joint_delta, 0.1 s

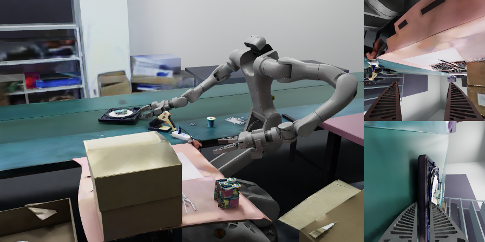R joints -110 -63 7 -106 -12 -36 -12, 511 -634 30, 83 -44 -35, 30 -17 94, 28. L joints 163 49 -38 -133 138 20 17, 314 230 123, 77 -56 -32, 58 81 -2, 119. Camera 1006 1629 822, -32 -88 -34, -94 34 0

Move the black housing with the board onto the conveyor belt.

R498500500499498495498499 L500500500500500500500501
